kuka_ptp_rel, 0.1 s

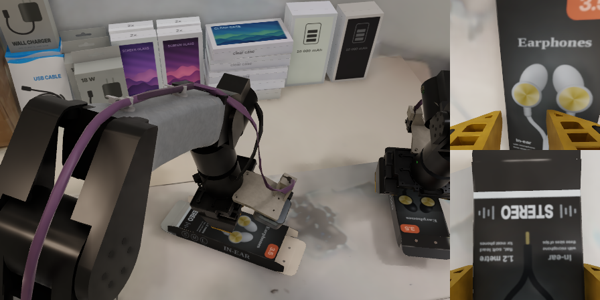R joints -19 85 46 -27 3 2, 298 -342 58, 36 -18 -92, -38 -92 3, 71. L joints -37 118 88 -50 8 92, 329 -45 51, 5 -22 -98, -77 61 -17, 31. Camera -77 76 620, 68 -18 -71, -25 -97 0

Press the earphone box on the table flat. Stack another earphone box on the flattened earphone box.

R: GRIP(69.5)
L: PTP_REL {A1 0.01, A2 0.42, A3 0.03, A4 0.39, A5 0.01, A6 0.01}
L: GRIP(29.8)
